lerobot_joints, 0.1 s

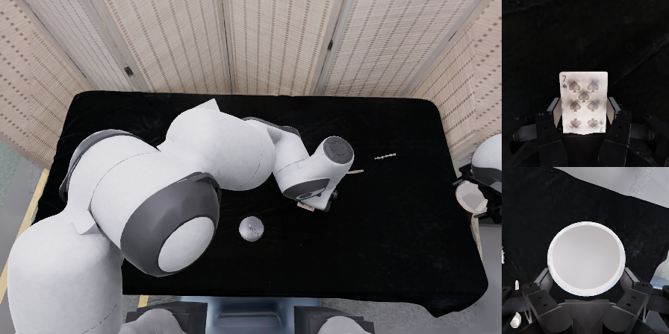R joints -15 -7 -25 -142 -5 135 -9, 358 -542 205, 0 0 -100, -95 -32 0, 81. L joints -18 39 -28 -114 32 146 87, 415 -182 16, 1 0 -100, 33 94 0, 54. Camera 133 -9 861, 41 2 -91, 4 -100 -1
{"right_j1.pos": -14.9, "right_j2.pos": -7.0, "right_j3.pos": -24.6, "right_j4.pos": -141.9, "right_j5.pos": -4.6, "right_j6.pos": 135.2, "right_j7.pos": -9.2, "right_grip.pos": 95, "left_j1.pos": -18.3, "left_j2.pos": 39.5, "left_j3.pos": -27.5, "left_j4.pos": -113.8, "left_j5.pos": 32.3, "left_j6.pos": 146.0, "left_j7.pos": 86.9, "left_grip.pos": 64}

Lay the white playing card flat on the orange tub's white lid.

{"right_j1.pos": -14.2, "right_j2.pos": -8.0, "right_j3.pos": -23.2, "right_j4.pos": -143.6, "right_j5.pos": -5.0, "right_j6.pos": 135.9, "right_j7.pos": -6.7, "right_grip.pos": 49, "left_j1.pos": -13.2, "left_j2.pos": 33.4, "left_j3.pos": -31.1, "left_j4.pos": -118.4, "left_j5.pos": 29.5, "left_j6.pos": 144.6, "left_j7.pos": 90.1, "left_grip.pos": 63}
